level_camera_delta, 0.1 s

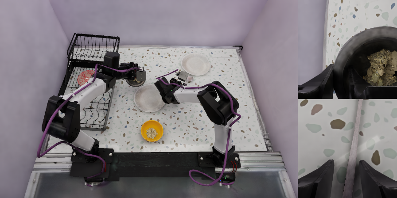R 174 917 571, 45 50 74, 86 -1 -51, 34. L -60 756 601, 71 44 55, 8 73 -68, 17. Camera 942, 1 87 49, 100 -1 0

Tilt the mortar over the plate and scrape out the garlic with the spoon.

R504506495500500500501 L502486508508500498483
